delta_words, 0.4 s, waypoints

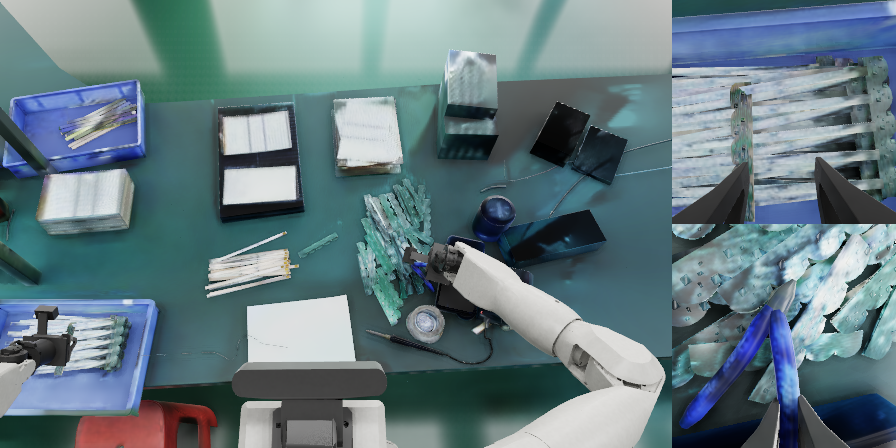R 275 1321 571, -8 94 34, 26 -31 92, 10. L -675 1238 330, 2 88 48, 100 1 -6, 40. Camera 1368, 0 88 47, 100 0 0

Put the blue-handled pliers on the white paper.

R left 2 up 14 tipaway 0 close 10 L left 1 up 1 tipaway 0 open 1
